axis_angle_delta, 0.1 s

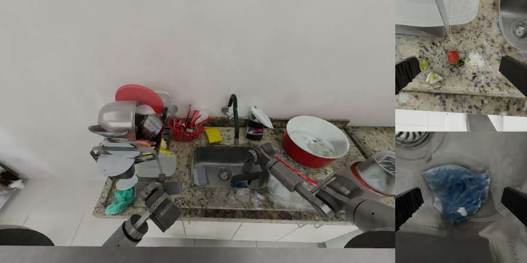R 537 -260 -142, 0 0 -100, 16 -99 0, 95. L 398 149 110, 45 2 -89, 5 -100 0, 96. Base. Camera 62 1 846, 68 0 -74, 1 -100 0

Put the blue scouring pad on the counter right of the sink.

right position: -0.2 0.0 0.1; gripper: 9.6
left position: 0.0 0.0 0.0; gripper: 9.5
base: 0.0 0.0 0.0
